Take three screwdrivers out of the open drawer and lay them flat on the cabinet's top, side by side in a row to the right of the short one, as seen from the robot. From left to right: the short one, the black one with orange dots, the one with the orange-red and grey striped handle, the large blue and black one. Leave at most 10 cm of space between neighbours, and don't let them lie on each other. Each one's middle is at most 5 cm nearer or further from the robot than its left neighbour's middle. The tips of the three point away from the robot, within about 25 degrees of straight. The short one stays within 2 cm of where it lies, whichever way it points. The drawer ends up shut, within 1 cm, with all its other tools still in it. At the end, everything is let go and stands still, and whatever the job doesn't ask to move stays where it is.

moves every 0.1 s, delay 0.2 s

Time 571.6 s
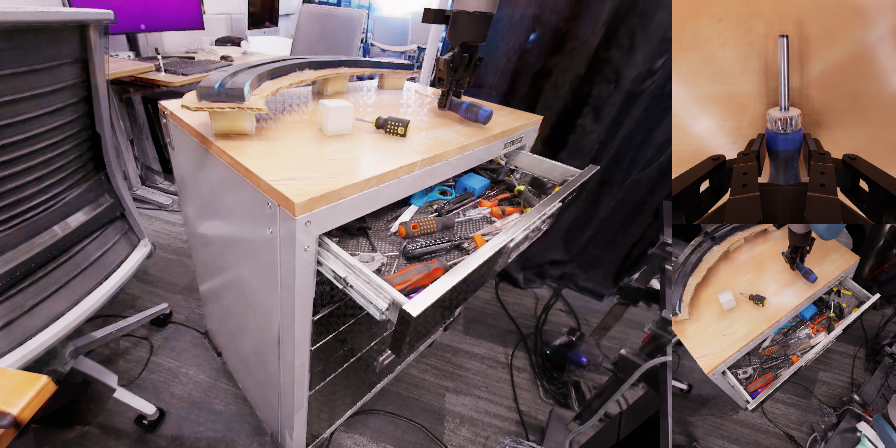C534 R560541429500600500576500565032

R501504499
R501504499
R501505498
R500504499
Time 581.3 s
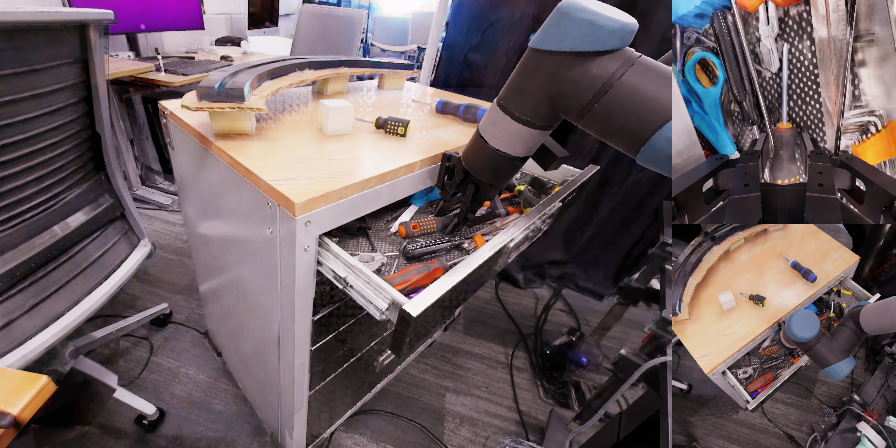C534 R549572364487595528540531414027

R500500500500500500477
R500500500500500500477
R500500500500500500477
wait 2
R501488498
R502477496
R501464496500494500490
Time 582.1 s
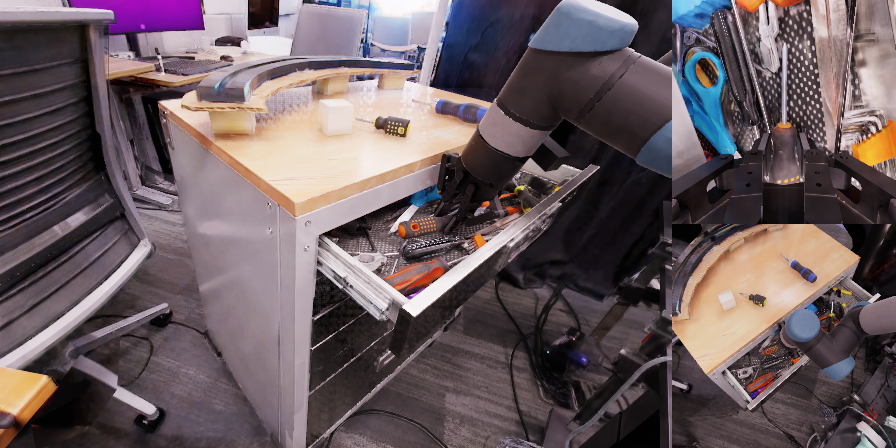C534 R549571364487595528540531414023

R500459497500487500490
R499460499501480500490
R499466500501479501490
R498471502501478501490
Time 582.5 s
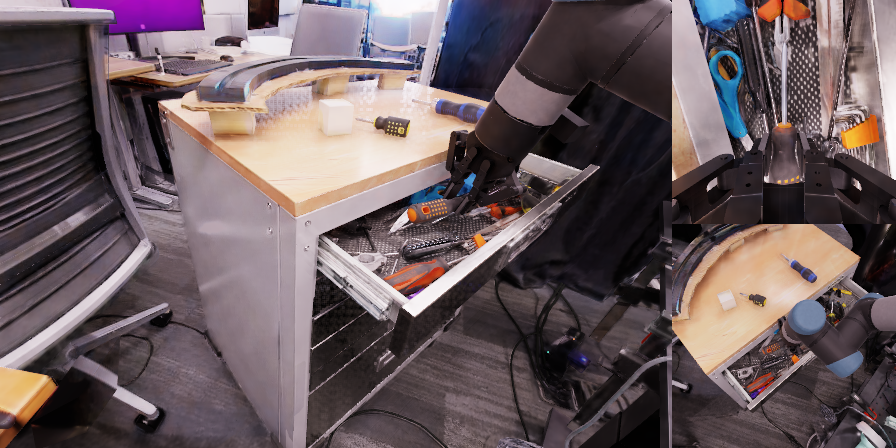C534 R549560362485595526549530418023

R498471503500479501490
R497472506500478500490
R497473508500479501490
R496475511501478501490
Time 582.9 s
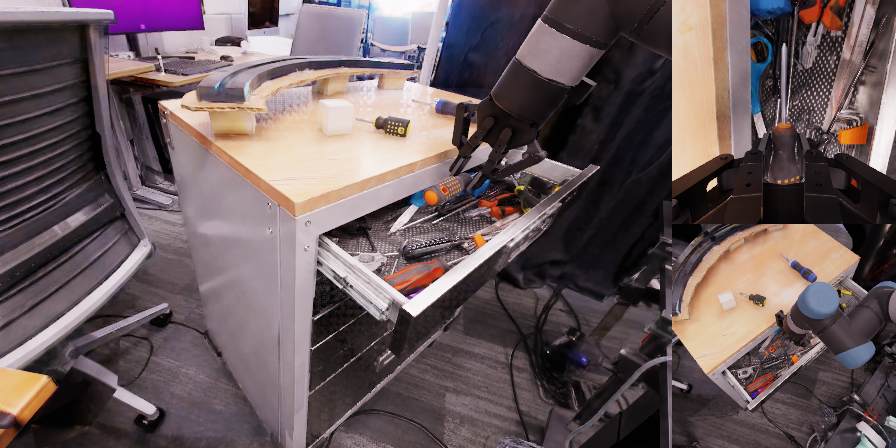C534 R549550362478595521569530434023

R497475513501479501490
R496477515501478500490
R496477517501478500490
R496479518501478501490
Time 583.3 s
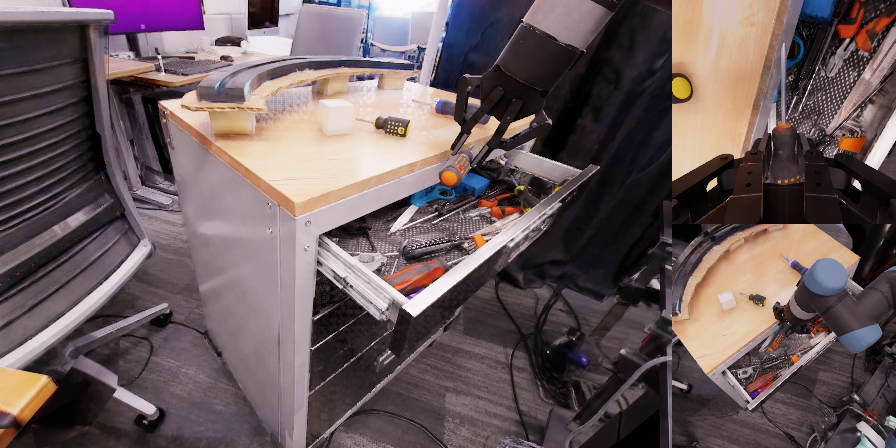C534 R549542366473595514584530455023

R496479519501479501490
R496480520500479501490
R495480521500478500490
R496482523500478500490
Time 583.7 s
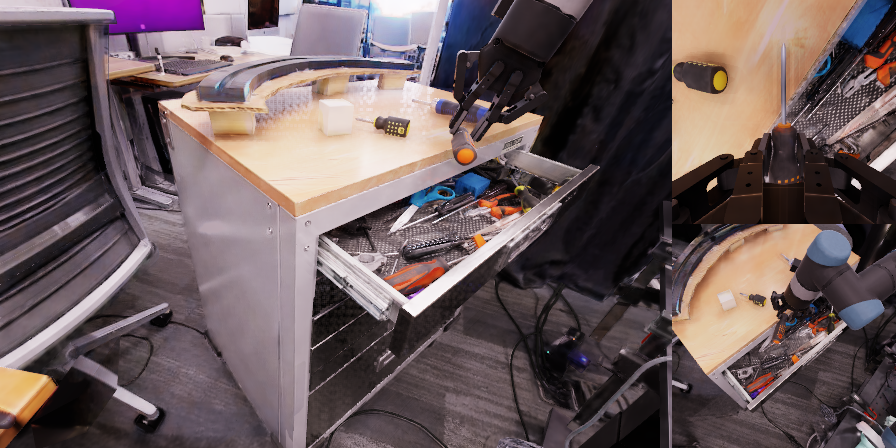C534 R547536372470595506593531479023

R495482523501478500490
R496483523501479501490
R495483523500478501490
R496484523500479500490
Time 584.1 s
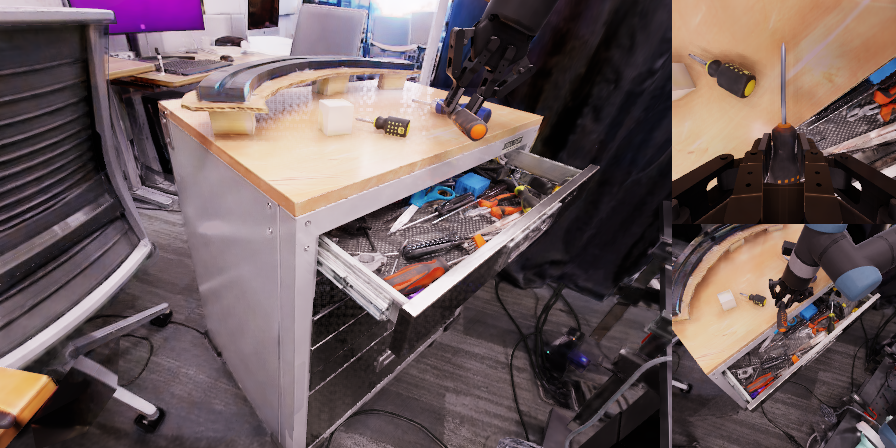C534 R546530379470595498595530506023

R496483523500478500490
R496483522501479500490
R496483523500478501490
R497489515500486500490
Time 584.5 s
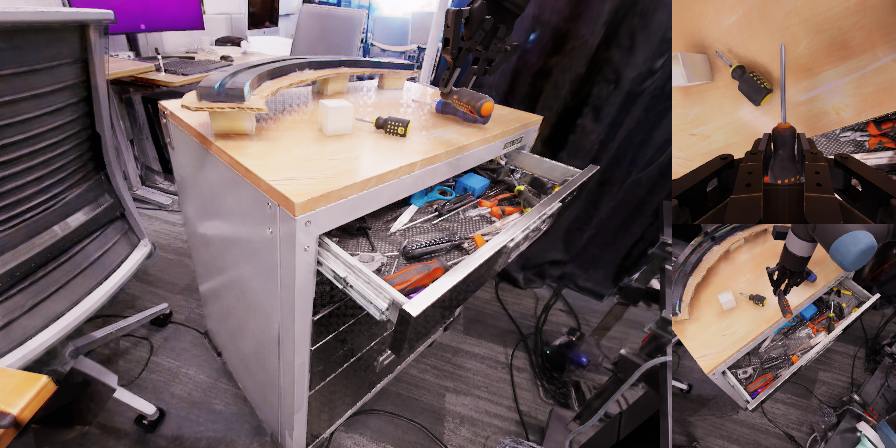C534 R545524387471595489590531531023

R499494508500494500490
hold
R500498502
R500498501
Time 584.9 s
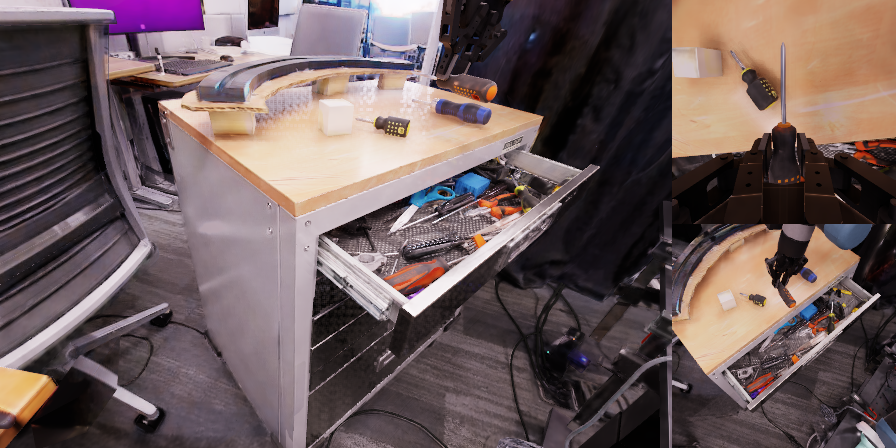C534 R544521391473595485584531545023

R500498501
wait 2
R494509511500496500490
R482535533500487500490
R473561551500480500490
R475562546500481501490
R487536524500490500490
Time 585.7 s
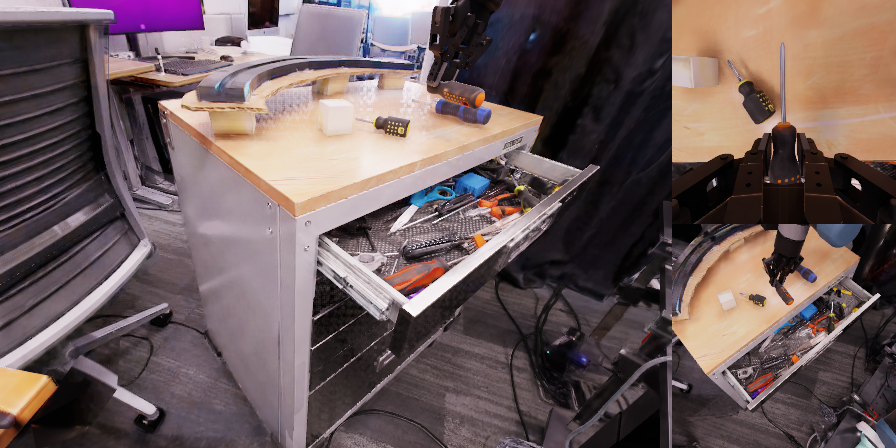C534 R540528398475595483580531552023

R496511507500497500490
hold
hold
hold
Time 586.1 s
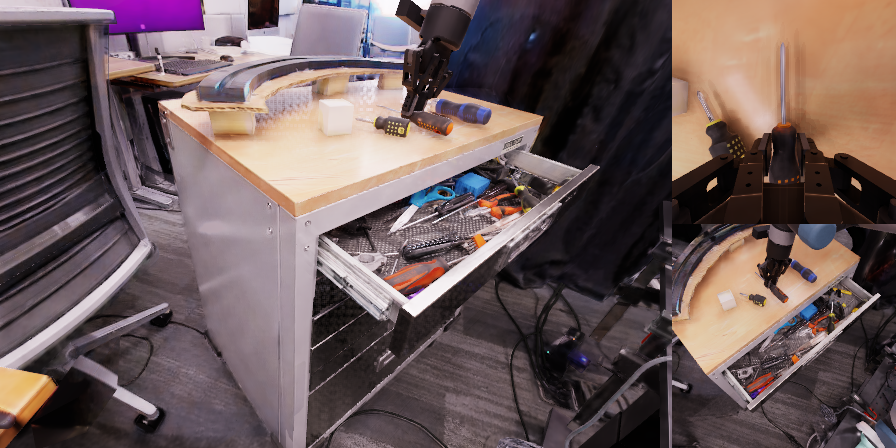C534 R536540407477595480573531562023

R500502500
R500503500
R500503500
R500504499
R501505499
R501505499
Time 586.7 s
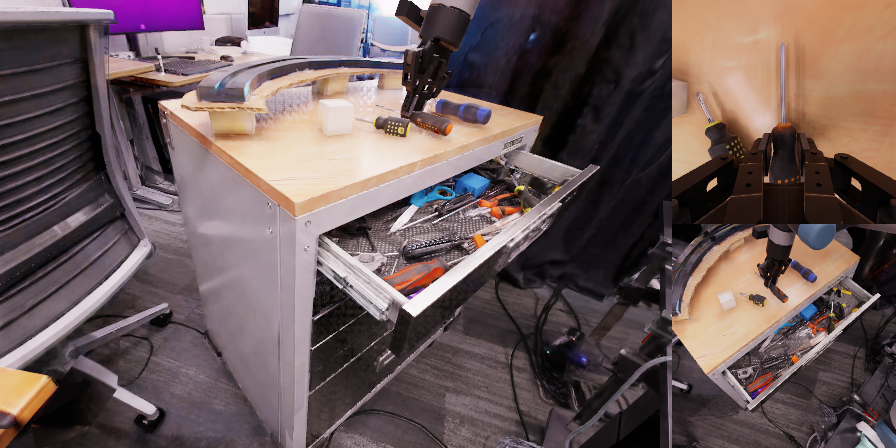C534 R536540408477595480572531562023

R501505499
R500505498
R500505498
R501504498
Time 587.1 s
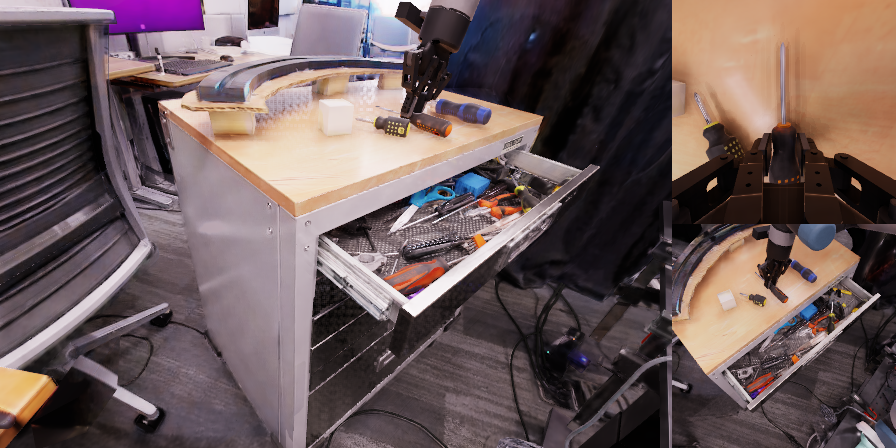C534 R536541408477595480572531562023

R501503498
R501503498
R500500500
hold
R500499500
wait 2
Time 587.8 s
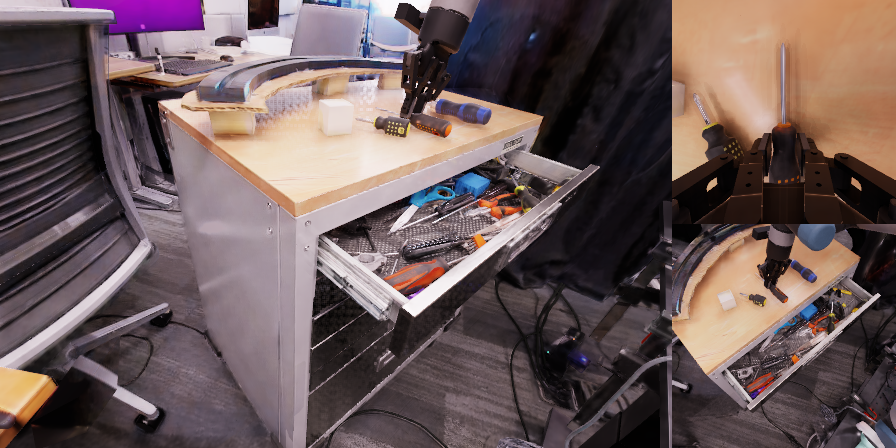C534 R536541408477595480572531562023

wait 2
R500499500501500500517
R500499501501500500517
R500499500500500500517
R500499500500500500509
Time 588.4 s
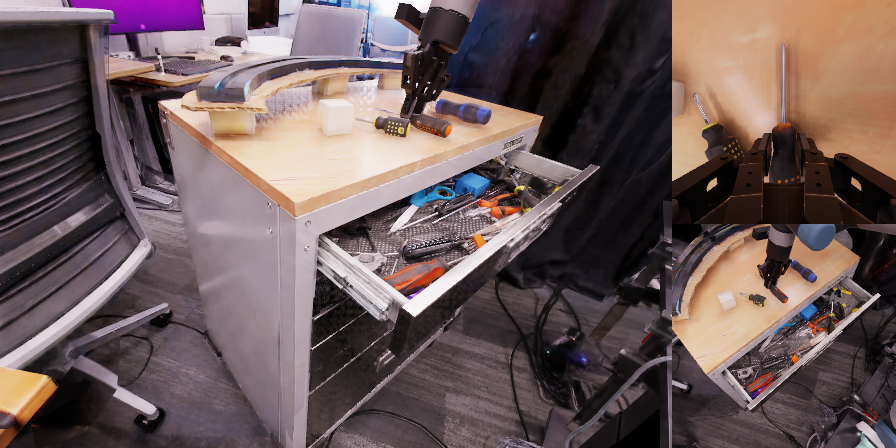C534 R536542408477595480572531562027

R501488501
R502476503
R503468500501506499500
R503469496502511498500
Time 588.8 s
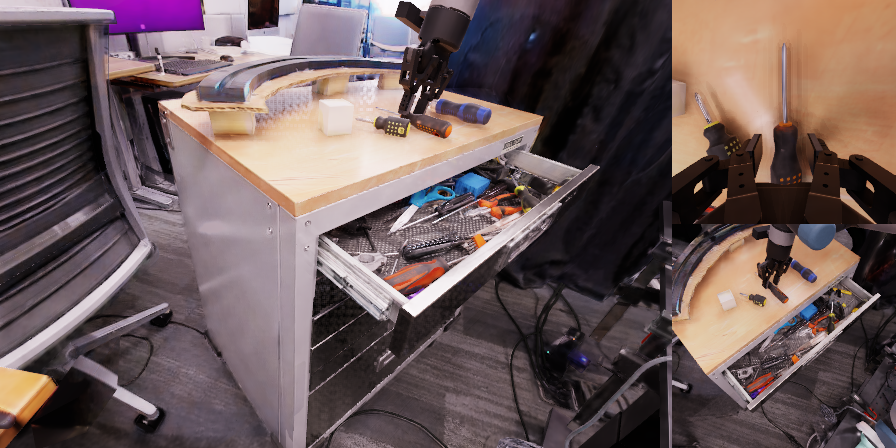C534 R536539408477595480573531562040

R502475490504518496500
R501481485504519495500
R501486482504521494500
R501487482503520494500
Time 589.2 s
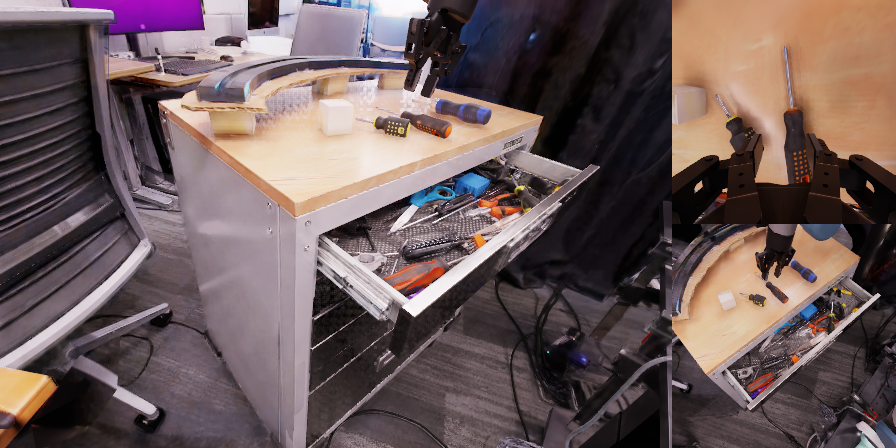C534 R537530406478596486582527551040

R501487482502520494500
R501487482502520494500
R501487481502520493500
R501487481502521493500
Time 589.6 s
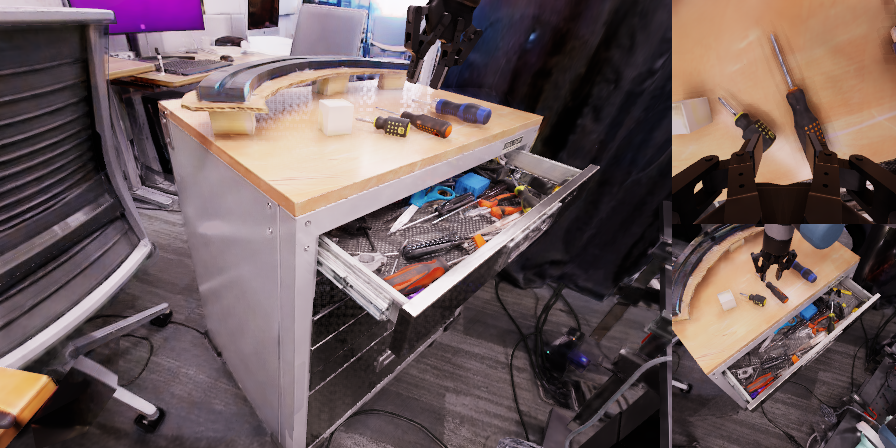C534 R537525400483598494594518529040

R501487480501520493500
R501486481500520494500
R501486481500520494500
R501486482500521494500
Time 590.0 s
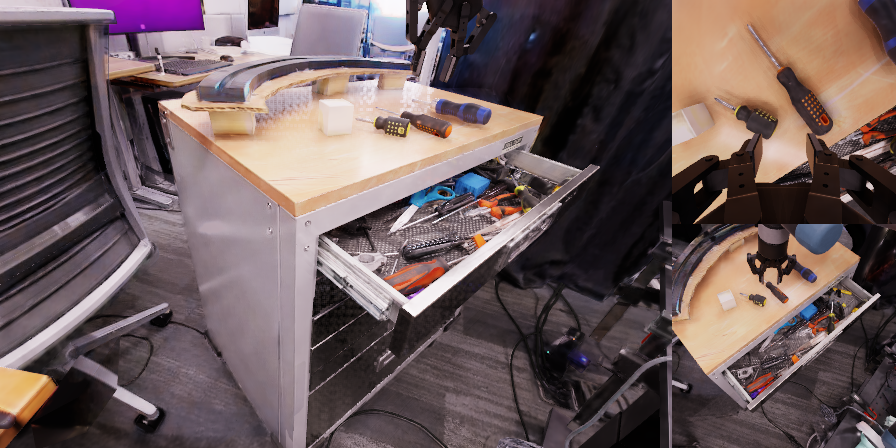C534 R537521393491600499599509504040

R501485481500521493500
R501485482499520494500
R501485481499520494500
R500485482498520494500
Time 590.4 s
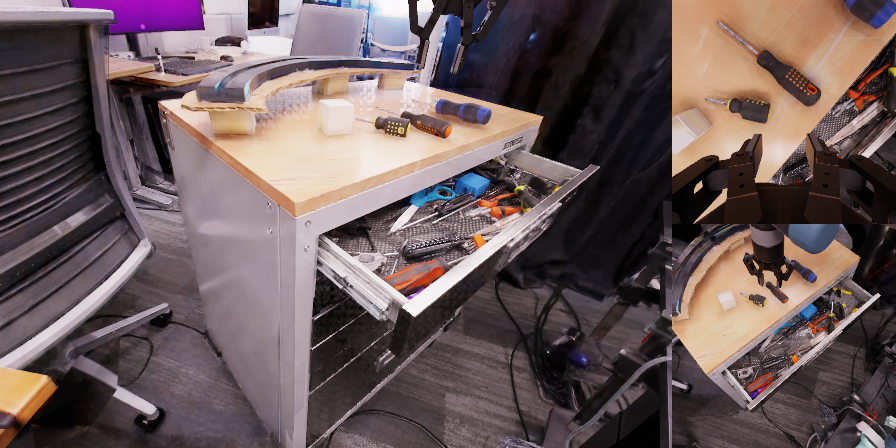C534 R537517387499600500598501478040

R500484481498520494500
R500485482497520494500
R501487481497520494500
R500486481497521495500
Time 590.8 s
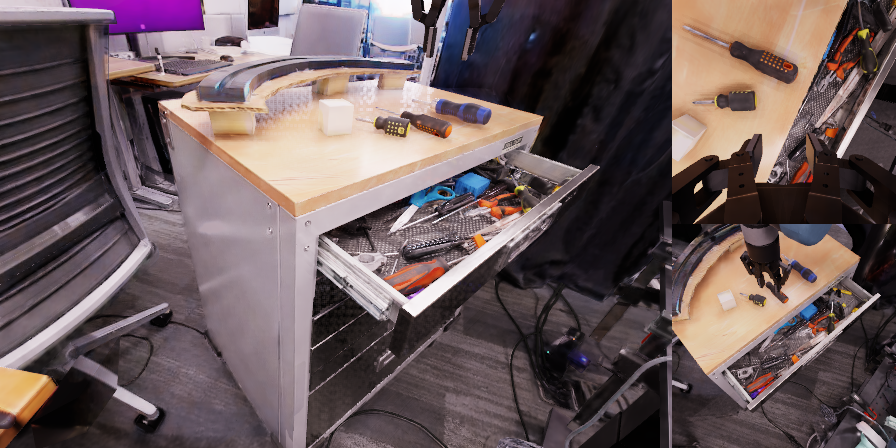C534 R538512380506600496589493455040

R500491488498513497500
R499496495499506499500
hold
hold
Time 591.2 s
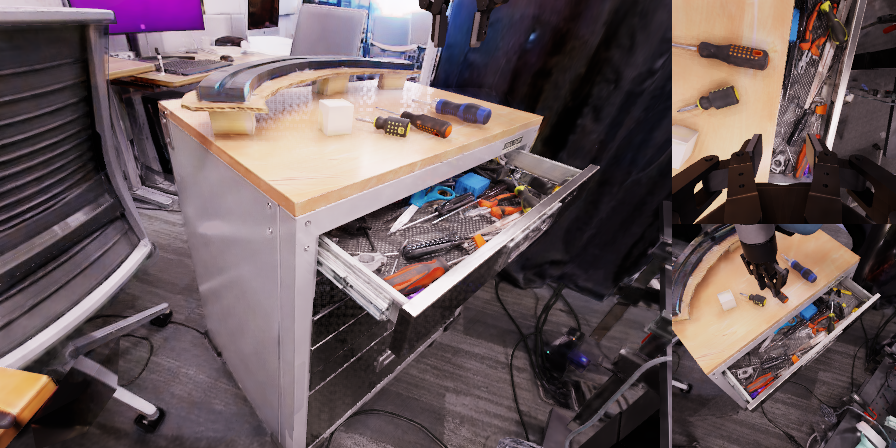C534 R538508374511599491577486437040

hold
R496506495
R488525483500503500500
R480552464500507500500
R476575445500511500500
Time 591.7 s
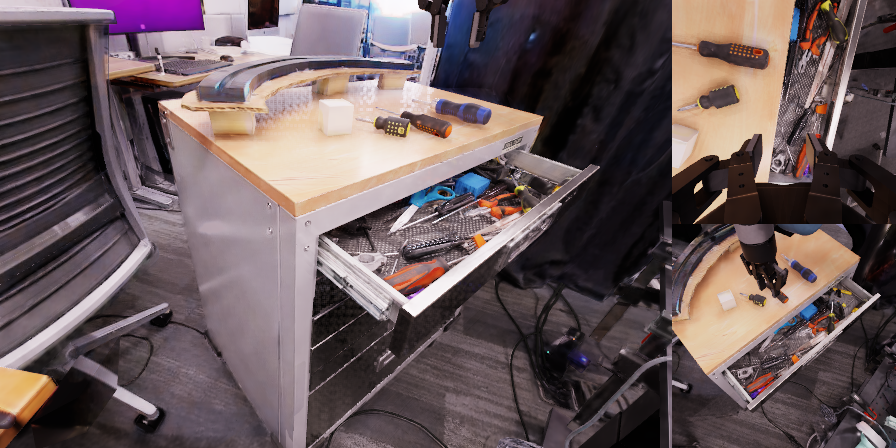C534 R537509373510599491576486437040

R479587430500513500500
R486588423500513500500
R496581424499512499500
R504565435499510499500
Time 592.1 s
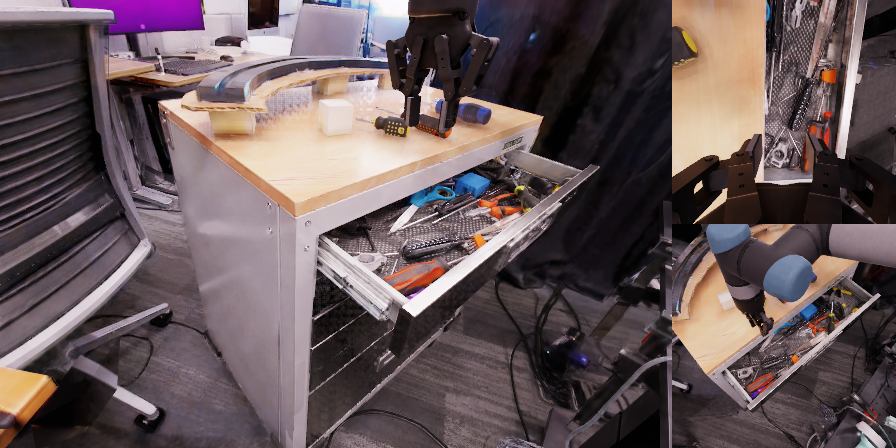C534 R529535354509599491568487427040

R506542456499506499500
R504520479
R502506494
R502502499
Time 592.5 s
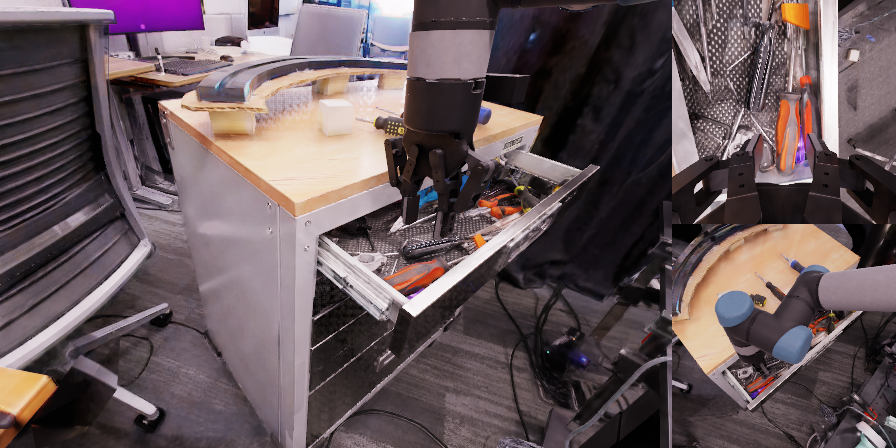C534 R529555333508599489559486421040

R502502499
R502502499
R501502499
hold
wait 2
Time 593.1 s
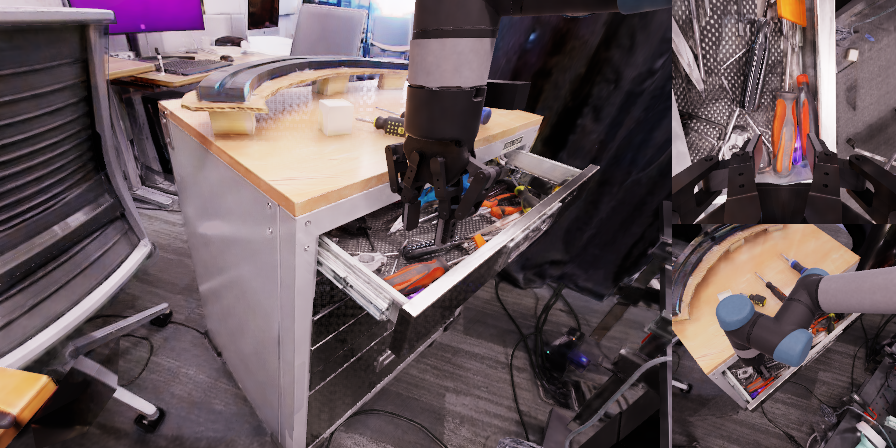C534 R529556333508599489559486421040

hold
R500513498498500499500
R499537495495500497500
R500547494494500496500
R500531496496500497500
R501510499
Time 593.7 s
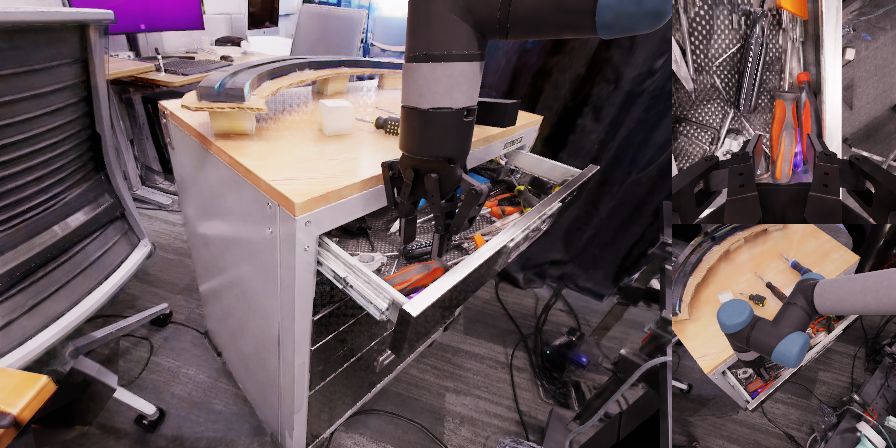C534 R529564331510598485559482421040

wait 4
R500502501
R500503501
R500503501500499500500
R500503500
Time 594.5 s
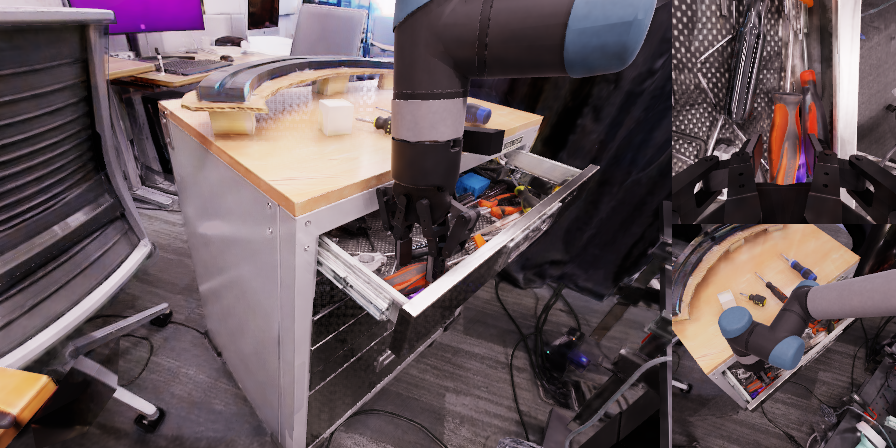C534 R529569331512598483558479422040

R500503500
R500503501501499500500
R500503501
R500502501502499501500
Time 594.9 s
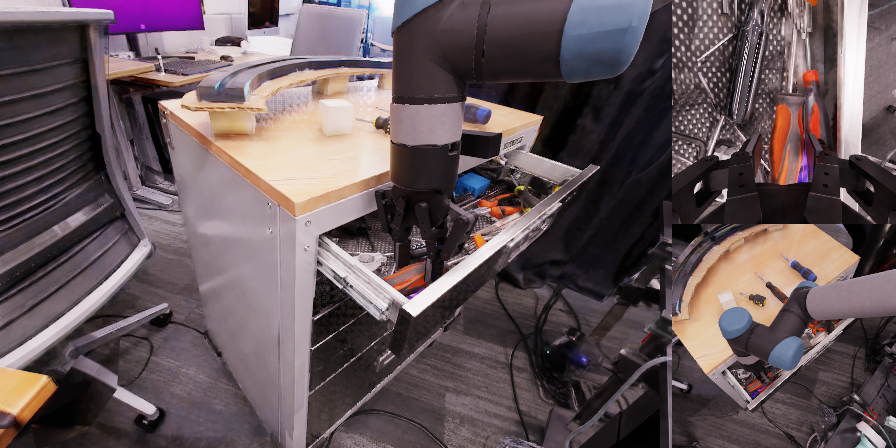C534 R529570331512598483559479422040

R500502501503500502500
R499501502504500503500
R499500502503500502500
R498500502503500502500
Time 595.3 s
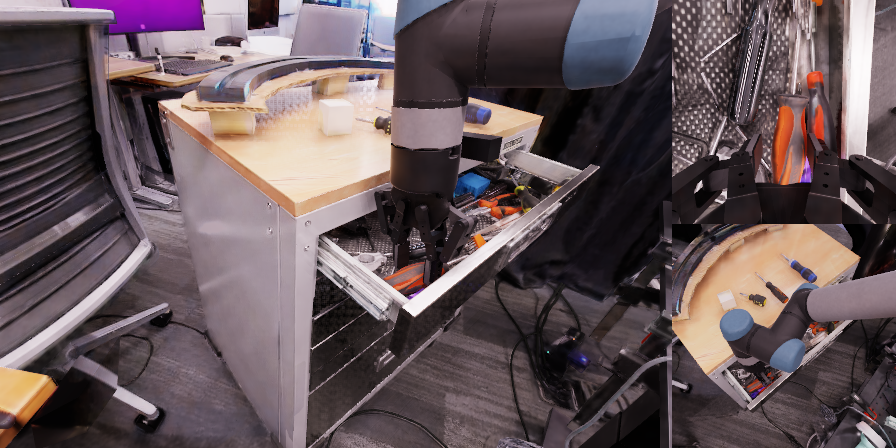C534 R529571332511598486560482422040

R499500502503500502500
R498500502503500503500
R499500502503500502500
R499500501503500502500
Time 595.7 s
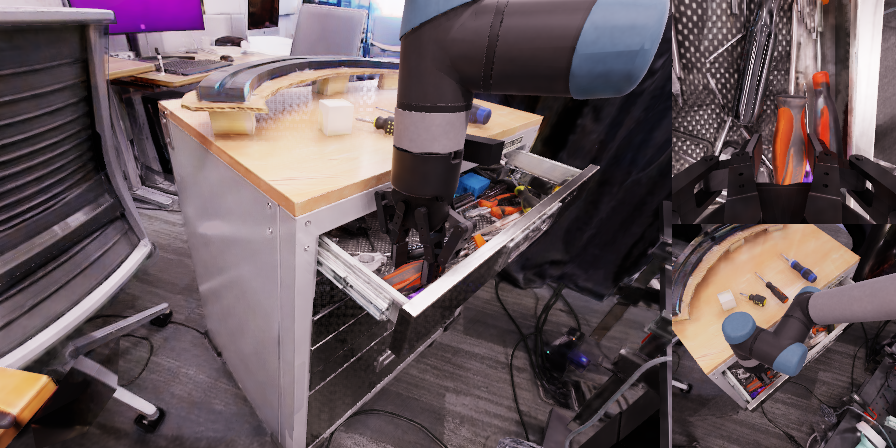C534 R528572332508599489560486421040

R499501501
R499501501502500502500
R499501501
hold
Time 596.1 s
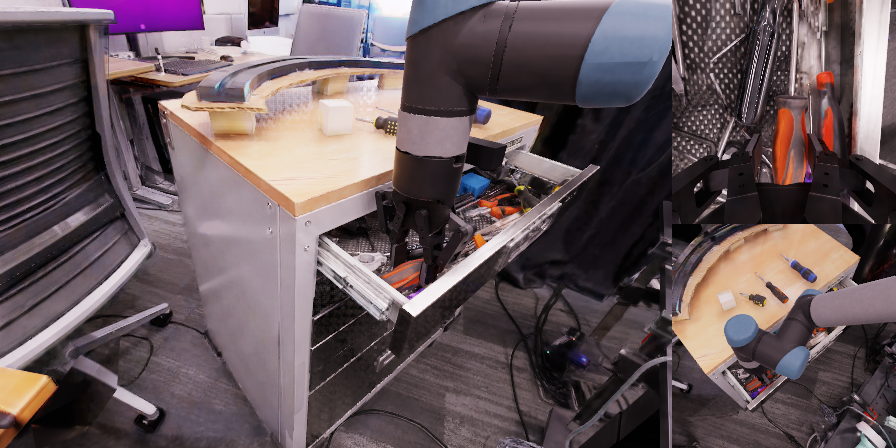C534 R528572333506599492560489421040

hold
hold
hold
R500499500501500500460
R500499500501500500460
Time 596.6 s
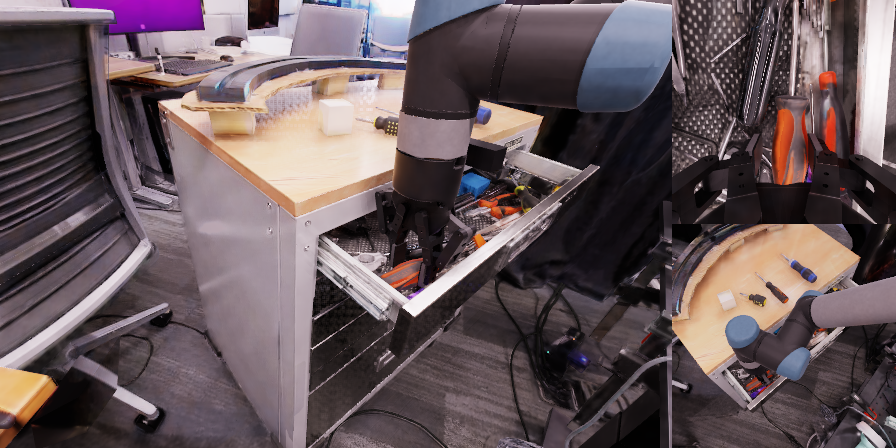C534 R528573333505600492560491421040

R500499500500500500463
R500499500500500500469
R500499500500500500469
R500499500500500500469
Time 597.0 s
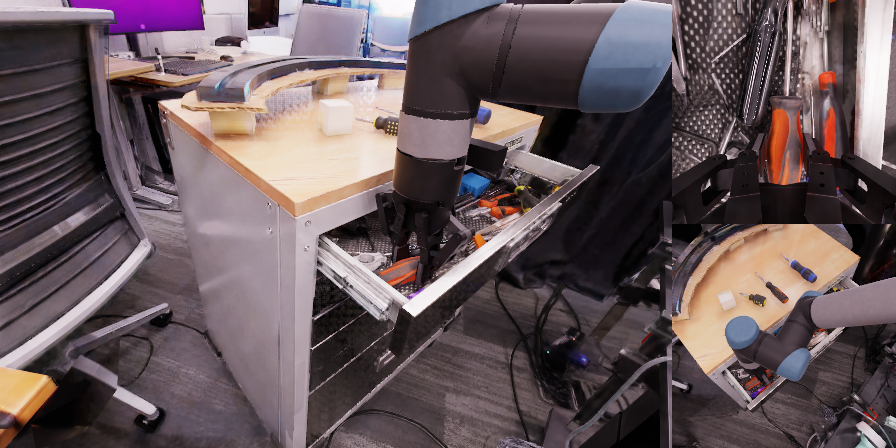C534 R528573333505600493560491421031

hold
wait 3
R499488501
R499476501
R499460502501494501490
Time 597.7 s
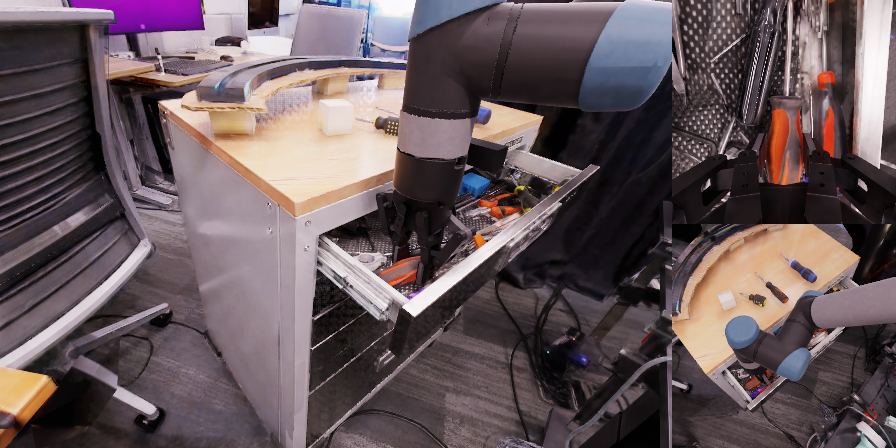C534 R528572333506600493560491421031

R499453501501487501490
R499451502501481501490
R499455501501479501490
R500460506501478501490
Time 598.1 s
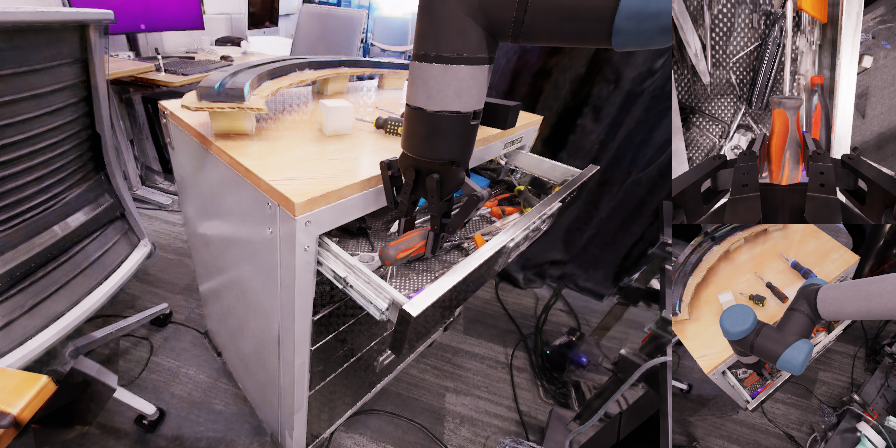C534 R528559333506600494568492427031

R502463510501478501490
R504466517501478501490
R505468520501478502490
R506471526501478502490
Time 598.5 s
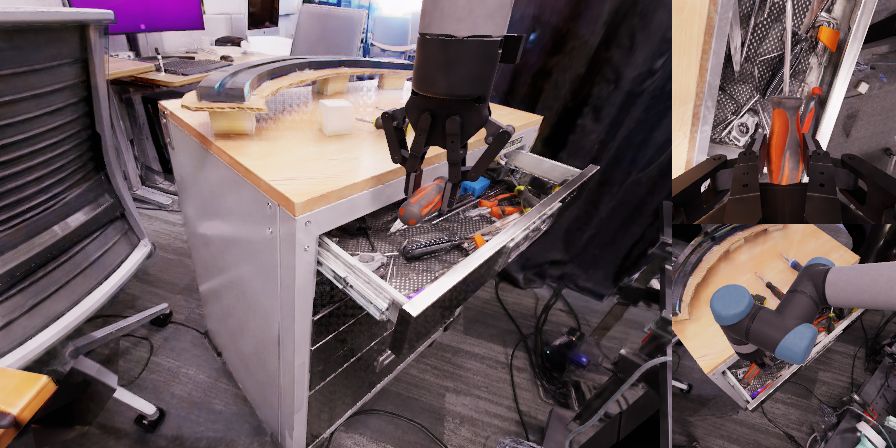C534 R529544335506600496585493448031

R507472528500478501490
R509474532500478501490
R509475533500478501490
R510476534501478502490
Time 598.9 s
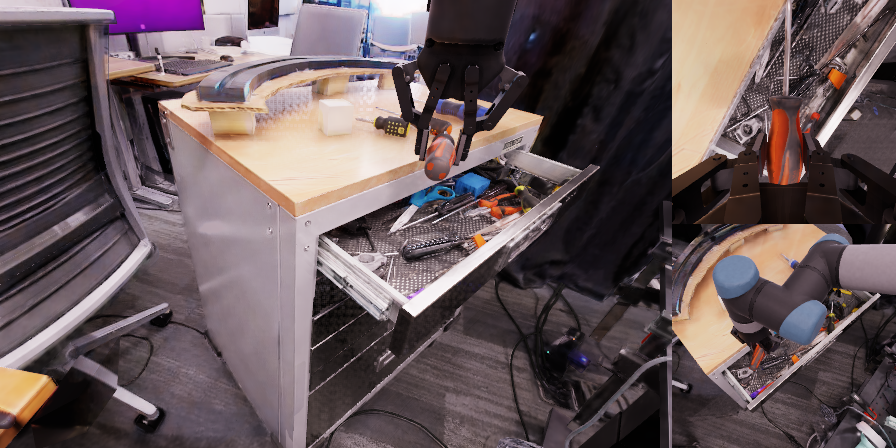C534 R531534344505600498596495473031

R509475534501478502490
R510475534500478502490
R510475534500478501490
R510476534500478501490
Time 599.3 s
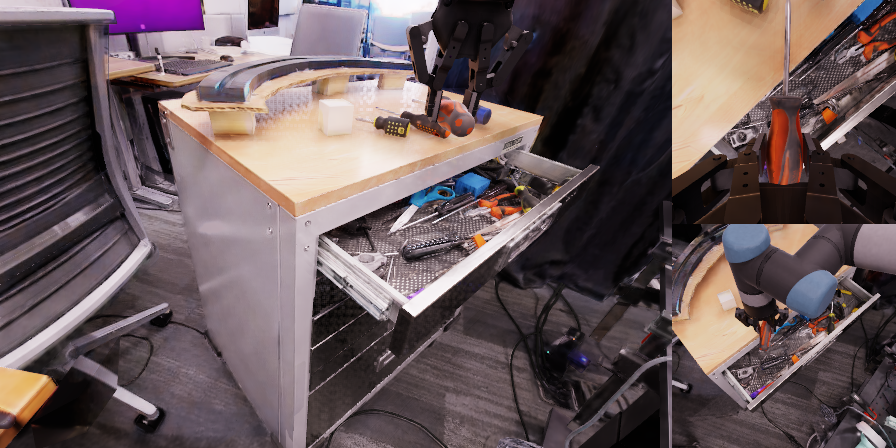C534 R535526356503600500600497501031

R509475534500478501490
R509475534500478501490
R509475534500478501490
R510476534500478502490
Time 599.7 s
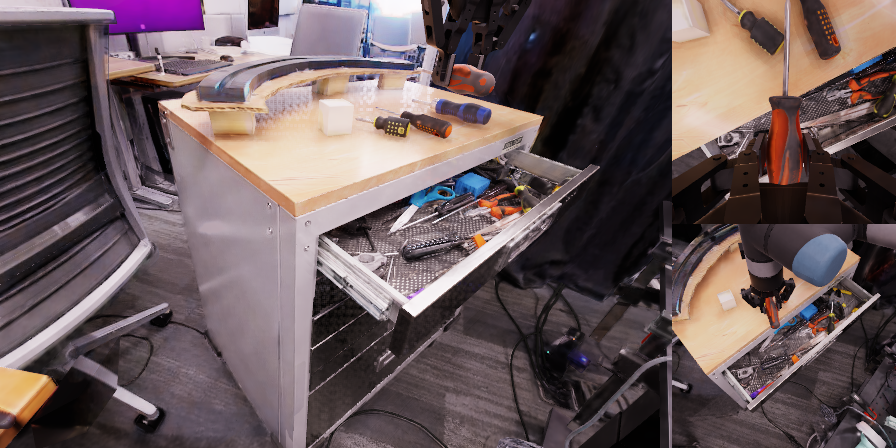C534 R539517368502600500596498528031

R510476534499478502490
R506485521499486501490
R502493510500494500490
hold
